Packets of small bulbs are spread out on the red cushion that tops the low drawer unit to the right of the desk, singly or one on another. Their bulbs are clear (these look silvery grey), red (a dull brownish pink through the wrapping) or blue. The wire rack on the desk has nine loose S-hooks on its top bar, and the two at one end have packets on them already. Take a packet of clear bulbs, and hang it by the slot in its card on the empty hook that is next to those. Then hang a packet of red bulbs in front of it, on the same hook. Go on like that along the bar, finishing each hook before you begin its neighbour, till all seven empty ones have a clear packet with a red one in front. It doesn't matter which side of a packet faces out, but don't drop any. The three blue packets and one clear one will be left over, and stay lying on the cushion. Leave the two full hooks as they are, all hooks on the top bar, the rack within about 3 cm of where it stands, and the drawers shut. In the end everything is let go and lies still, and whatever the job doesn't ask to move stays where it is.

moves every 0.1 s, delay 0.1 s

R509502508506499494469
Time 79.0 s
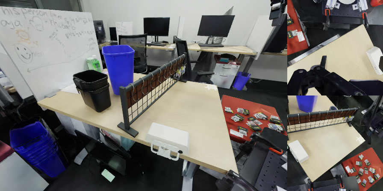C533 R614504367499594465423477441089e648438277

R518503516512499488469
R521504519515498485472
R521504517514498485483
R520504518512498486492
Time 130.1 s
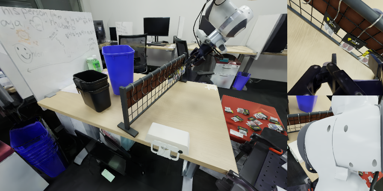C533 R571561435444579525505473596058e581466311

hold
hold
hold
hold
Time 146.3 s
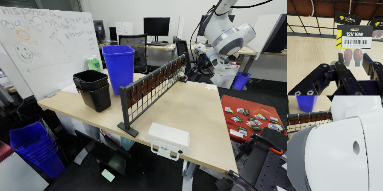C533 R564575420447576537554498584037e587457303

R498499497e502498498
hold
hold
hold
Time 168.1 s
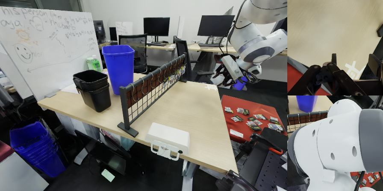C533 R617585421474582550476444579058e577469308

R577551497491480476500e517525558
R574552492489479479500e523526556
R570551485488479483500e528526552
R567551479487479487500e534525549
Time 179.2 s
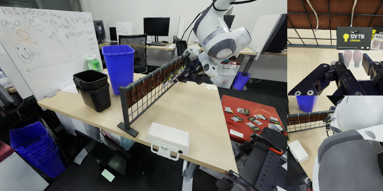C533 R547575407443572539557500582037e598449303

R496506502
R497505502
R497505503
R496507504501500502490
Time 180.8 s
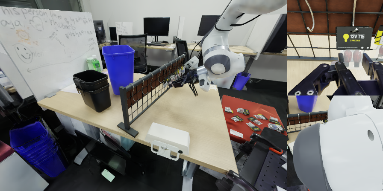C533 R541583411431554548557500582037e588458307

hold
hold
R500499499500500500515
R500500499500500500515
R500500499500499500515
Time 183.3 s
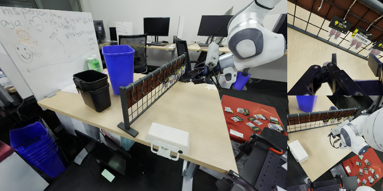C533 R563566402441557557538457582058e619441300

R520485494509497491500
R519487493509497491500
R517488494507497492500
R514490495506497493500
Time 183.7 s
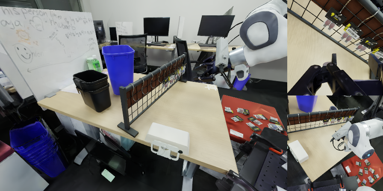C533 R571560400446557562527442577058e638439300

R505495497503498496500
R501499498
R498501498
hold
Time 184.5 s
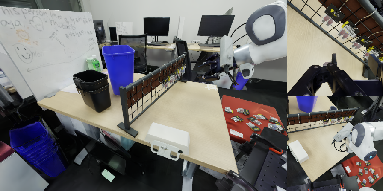C533 R574558399447557563522438575058e644439299

R512500514508494490500e490499500
R518500521511491485500e485499500
R523501525513489481500e480499501
R528503528515487477500e476500503
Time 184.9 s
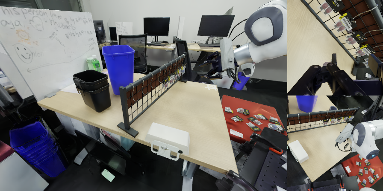C533 R580559405451559565503427568058e639439299

R533505531516484473500e473502505
R537508532516481470500e471504509
R540511533514478467500e470506514
R543515532513476465500e470509518
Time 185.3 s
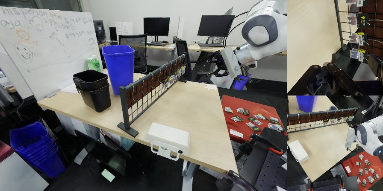C533 R594562417460563567455423545058e628440303

R546519530511474463500e470512522
R549525526509472462500e473515527
R550531522505470463500e477518532
R551537518502469464500e480522536
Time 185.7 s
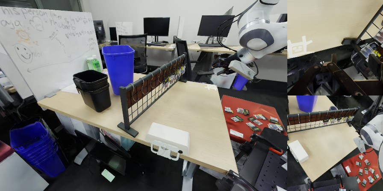C533 R615571428472573562409460507058e617446312

R553543513498467465500e485525539
R553547507496466467500e491527541
R553550501492465471500e497529541
R553553495490465475500e502531540
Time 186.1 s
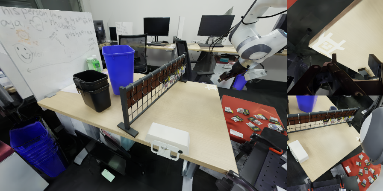C533 R634587431484585550406503465058e611455326

R551555489488466478500e507532539
R547554484488468482500e512532536
R543552479487469486500e515530532
R540548477487471489500e517529528
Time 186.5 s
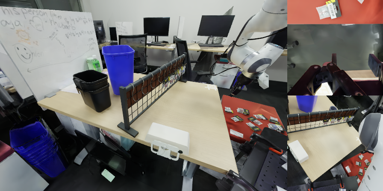C533 R658613424495596526445519418058e613469344

R535545476488474492500e518527525
R529540476489477495500e517525521
R523534478490480497500e516521516
R518526483492484498500e514517512
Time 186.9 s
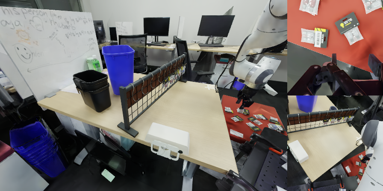C533 R672632412500600507481507402058e620480353

R512518488495489499500e511511508
R506509494497494500500e506506504
R502502499e502502501
R500499502
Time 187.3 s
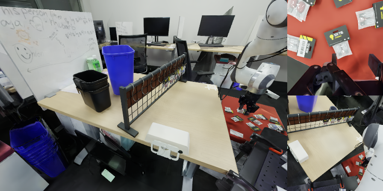C533 R676639407500600500495500400058e623485356

hold
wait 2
R499503502500496500500
R497507503500493500500
R496515505500488500500
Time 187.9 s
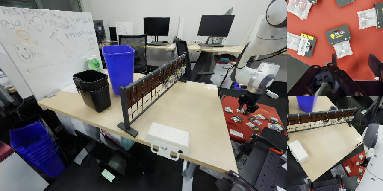C533 R676639407500600499498499400058e624486357

R496520507501484500500
R496526507501484500500e523515509
R497526506501488500500e526514509
R499523505500491500500
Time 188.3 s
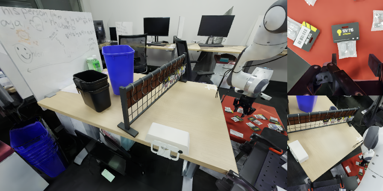C533 R674646409500600500518500402058e626490359

R500512504500494500500
R498510503e513505502
R498509501e518503502
R502511500
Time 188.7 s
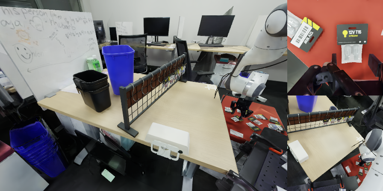C533 R673653410500600499526499404058e632495361

R502507500
R497507503
R497507502e514503501
R501508501e519503501
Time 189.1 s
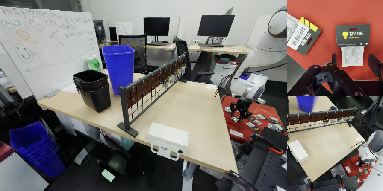C533 R673657410500600499526499404058e637497362

R502506500
R502504500
R497504502
R498503502501500500468e508501500
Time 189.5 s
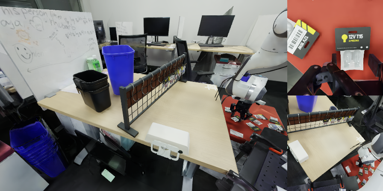C533 R673659410500600499526499404058e642498362

R501502501501501500468e512500499
R501500501500500500471
R500498500500500500481
R497499501500500500489
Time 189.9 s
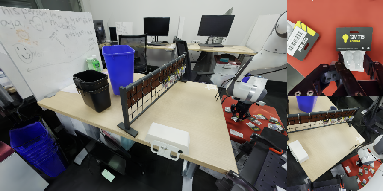C533 R674660410500600500526500403037e645498362

R499499500500500500489
R501499499500500500489
hold
hold
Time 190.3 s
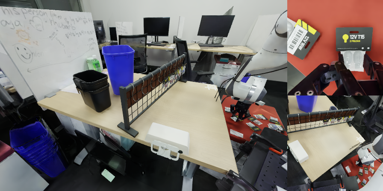C533 R673660410500600500526500403037e644498362

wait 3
R500491500
R499481500
R496467500500505499490
R494461498500510498490
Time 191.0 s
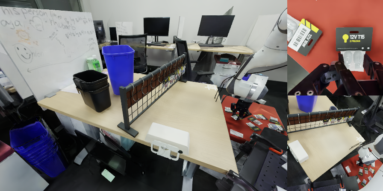C533 R673655411500600500524500403037e643493360

R487455497500514497490
R482451496500517497490
R477449495500518497490
R473451495500519497490
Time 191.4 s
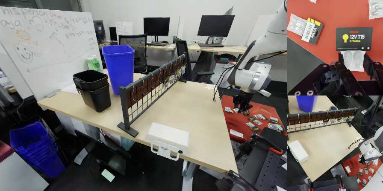C533 R667636411503600501503501400037e632479354

R469455494501519496490
R467457494501518496490
R463458494501518496490
R463460494501519496490
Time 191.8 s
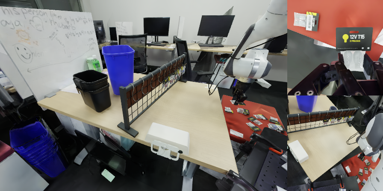C533 R654617409507600502476504403037e616466341

R461462495502518496490
R459464493502518497490
R465470494501515497490
R472476496501512497490
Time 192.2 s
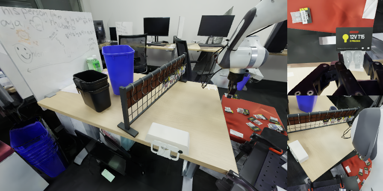C533 R636602408511599502452508413037e605458327

R489488499501507498490
R498496499
R505500499
R502499502
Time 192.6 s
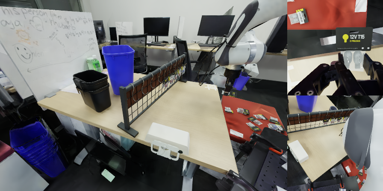C533 R631598407513599502445509417037e602456321

R498499501
hold
hold
hold
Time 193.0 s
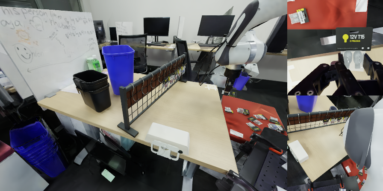C533 R631598407513599502445509417037e602455321

R499500500e500500500
R494500501501504502490e500500499
R486500502502510504490e500499498
R477499503504515507490e500498497
R470498503505519509490e500497495
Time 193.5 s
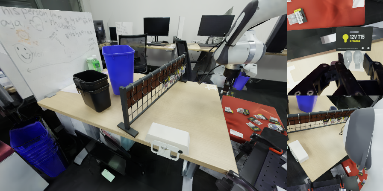C533 R628598407510599503436509424037e602455321

R465498503505524511490e500497494
R461497502505527513490e501497494
R458496503504530514490e501496494
R455494502503533516490e501496493
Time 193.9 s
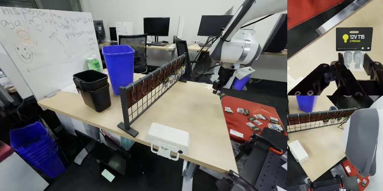C533 R614597409496599509412501453037e602454319

R453493500502536518490e501496492
R451491499501538519490e501495491
R451490497498539520490e502495491
R451489496495540521490e502495491
